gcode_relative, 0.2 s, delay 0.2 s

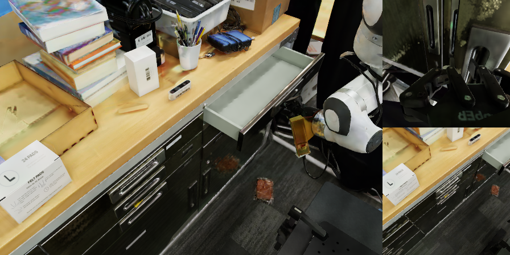R 463 -440 204, 87 -28 -41, 44 2 90, 26. Camera 165 355 935, 47 -50 -73, -73 -69 0

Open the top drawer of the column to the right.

G91 G1 X-7.7 Y-0.1 Z15.4 A0.0 B0.1 C-0.2 S25.2
